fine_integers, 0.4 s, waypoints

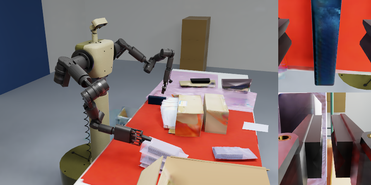R 552 -438 138, 99 1 -10, 10 -2 99, 8. L 408 406 125, -17 -2 -99, 9 -100 0, 58. Camera 949 -1675 896, -32 88 -34, 94 34 0
55158,-43800,13760,12885,12842,11810,759,40791,40573,12500,31168,1385,-2672,5767

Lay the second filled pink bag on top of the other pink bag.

55184,-43905,13082,13681,13445,11426,3582,36812,40165,8881,31172,1375,-2767,5986
